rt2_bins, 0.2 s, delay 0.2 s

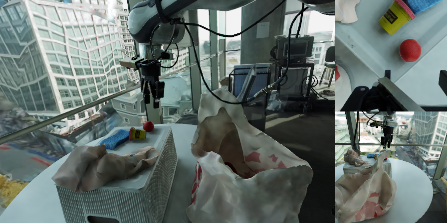R 765 120 268, 5 13 -99, 100 -1 4, 68. Camera 168 424 470, 80 -50 -34, -56 -82 -11

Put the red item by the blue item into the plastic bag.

0 128 128 128 128 129 128 58
